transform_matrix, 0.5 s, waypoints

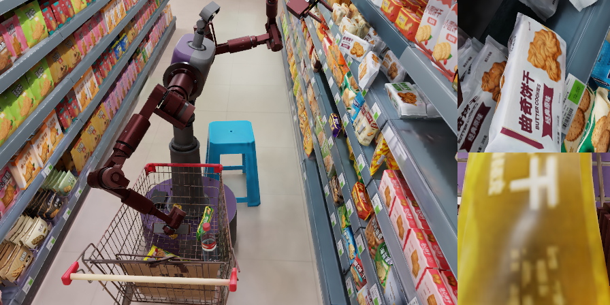R 18 -395 -435, -15 72 -68, 99 13 -8, 48. L 644 129 419, 73 -56 -40, -67 -46 -58, 62. Base. Head -8 34. Camera 429 -1716 921, -9 82 -56, 99 11 0
right matrix: -0.033 0.988 -0.152 0.018 0.683 0.133 0.718 -0.395 0.730 -0.081 -0.679 -0.435; gripper: 0.048
left matrix: -0.141 -0.667 0.731 0.644 -0.691 -0.463 -0.556 0.129 0.709 -0.584 -0.396 0.419; gripper: 0.062
base: 0.000 0.000 0.000
head: -0.139 0.593

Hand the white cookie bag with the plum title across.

right matrix: -0.032 0.987 -0.155 0.017 0.681 0.135 0.720 -0.394 0.732 -0.082 -0.677 -0.435; gripper: 0.054
left matrix: -0.142 -0.667 0.731 0.644 -0.691 -0.462 -0.556 0.129 0.709 -0.584 -0.395 0.419; gripper: 0.065
